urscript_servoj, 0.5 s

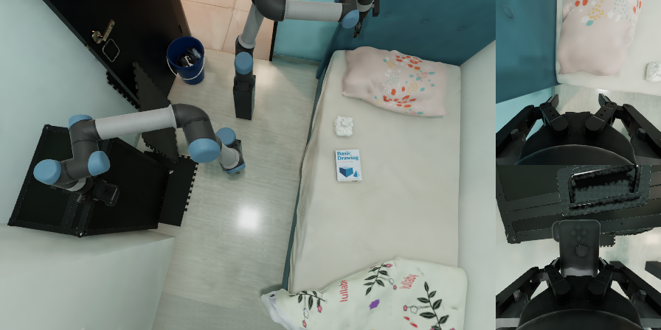R joints 31 -76 62 -80 -87 33, -442 -684 895, -4 -9 -99, 4 99 -10, 73. L joints -169 -74 78 -104 -89 6, 610 511 782, 17 4 -98, 9 -100 -3, 85. Camera 221 -673 1881, -5 23 -97, 98 21 0
servoj([0.5328, -1.3290, 1.0798, -1.4027, -1.5114, 0.5767]) # right
rq_move(36) # right
servoj([-2.9437, -1.2907, 1.3537, -1.8076, -1.5605, 0.1099]) # left
rq_move(1) # left

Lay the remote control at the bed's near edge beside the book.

servoj([0.7782, -1.6183, 1.4965, -1.5467, -1.4355, 0.4339]) # right
rq_move(156) # right
rq_move(0) # left
